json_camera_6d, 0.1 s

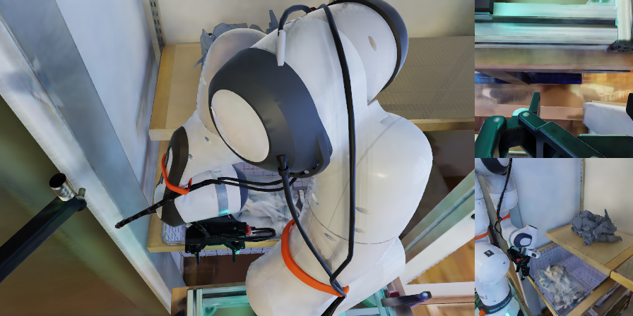R -55 273 857, 3 90 44, -100 6 -5, 88. Camera 704, 0 -60 -80
{"arm": {"position": [-0.055, 0.273, 0.857], "rotation": [0.071, 0.438, -0.896, -0.997, 0.057, -0.051], "gripper": 0.088}}

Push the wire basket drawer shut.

{"arm": {"position": [-0.058, 0.239, 0.882], "rotation": [0.071, 0.550, -0.832, -0.997, 0.048, -0.053], "gripper": 0.088}}
